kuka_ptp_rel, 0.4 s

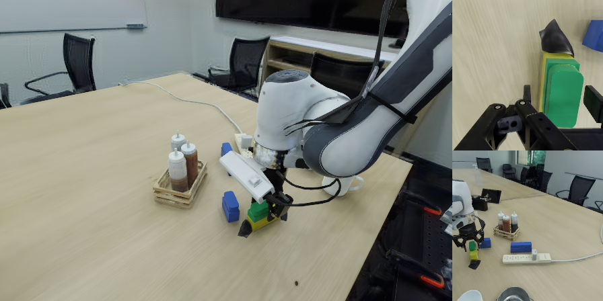R joints 27 31 -1 -123 0 153 134, 502 244 57, -1 0 -100, 94 -33 -1, 60. Camera 356 613 505, 49 -66 -57, -79 -62 4

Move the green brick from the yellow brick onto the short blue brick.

PTP_REL {A1 0.01, A2 -0.09, A3 0.01, A4 0.09, A5 0.02, A6 -0.18, A7 0.03}
GRIP(60.2)
